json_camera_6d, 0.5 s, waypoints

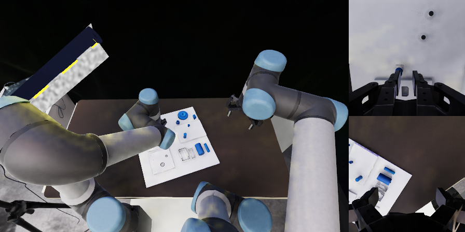R 259 18 747, -2 58 81, 76 54 -37, 85. L -101 82 1000, 1 57 82, 95 -27 17, 19. Camera 934, -1 -57 -82
{"right": {"position": [0.259, 0.018, 0.747], "rotation": [0.655, -0.607, 0.450, 0.755, 0.538, -0.374], "gripper": 0.085}, "left": {"position": [-0.101, 0.082, 1.000], "rotation": [-0.315, -0.780, 0.541, 0.949, -0.266, 0.169], "gripper": 0.019}}

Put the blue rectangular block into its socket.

{"right": {"position": [0.259, 0.018, 0.747], "rotation": [0.655, -0.607, 0.450, 0.755, 0.538, -0.374], "gripper": 0.085}, "left": {"position": [0.090, -0.008, 1.068], "rotation": [-0.315, -0.778, 0.543, 0.949, -0.263, 0.172], "gripper": 0.019}}
